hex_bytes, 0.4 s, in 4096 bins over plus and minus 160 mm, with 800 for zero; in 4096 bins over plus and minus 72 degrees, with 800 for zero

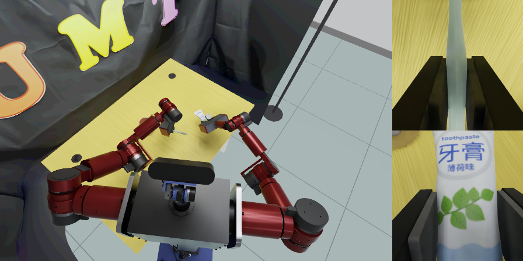R 85 1080 720, -37 73 58, 84 0 54, 32. L -120 1089 666, 5 100 7, 31 -8 95, 9. Camera 1209, 2 85 52, 100 -2 0

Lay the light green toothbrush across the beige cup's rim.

800800800800800800A97CBC8D57597E68053E2F20
